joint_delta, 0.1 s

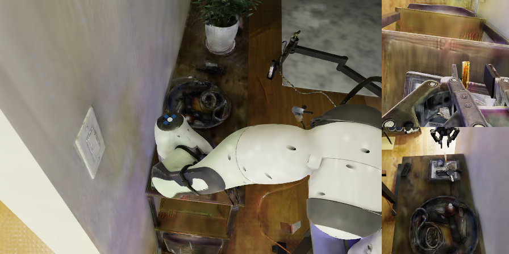R joints 17 43 -36 -108 32 140 46, 600 -190 83, -1 -4 -100, 99 11 -2, 31. Camera 489 334 1046, 7 -62 -78, -99 -12 0

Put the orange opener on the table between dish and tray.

R484498513498522499490501
